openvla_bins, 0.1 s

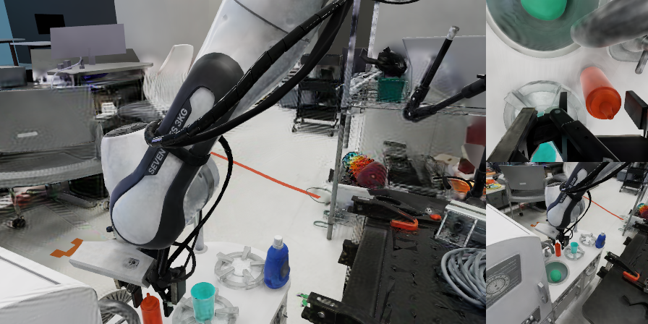R -167 269 635, 2 93 37, -94 -11 32, 63. Camera 567, 0 -93 -37

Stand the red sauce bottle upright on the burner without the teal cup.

128 129 128 128 128 128 173
